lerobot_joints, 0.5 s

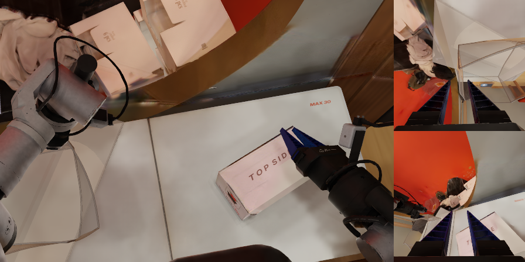R joints 25 -50 -7 -139 -48 25 -50, 379 -243 283, 88 35 -33, 9 -79 -60, 37. L joints -84 42 -77 -60 68 86 144, 506 274 181, 9 34 -94, -99 10 -6, 44. Camera 130 -2 1168, 31 -6 -95, -18 -98 0
{"right_j1.pos": 24.7, "right_j2.pos": -49.9, "right_j3.pos": -6.8, "right_j4.pos": -139.2, "right_j5.pos": -47.8, "right_j6.pos": 25.3, "right_j7.pos": -49.7, "right_grip.pos": 36, "left_j1.pos": -83.5, "left_j2.pos": 41.9, "left_j3.pos": -76.9, "left_j4.pos": -60.0, "left_j5.pos": 68.3, "left_j6.pos": 85.8, "left_j7.pos": 143.5, "left_grip.pos": 43}

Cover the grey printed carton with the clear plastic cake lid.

{"right_j1.pos": 24.7, "right_j2.pos": -49.9, "right_j3.pos": -6.8, "right_j4.pos": -139.2, "right_j5.pos": -47.8, "right_j6.pos": 25.3, "right_j7.pos": -49.7, "right_grip.pos": 35, "left_j1.pos": -81.7, "left_j2.pos": 40.4, "left_j3.pos": -77.5, "left_j4.pos": -56.5, "left_j5.pos": 67.4, "left_j6.pos": 82.8, "left_j7.pos": 145.0, "left_grip.pos": 43}
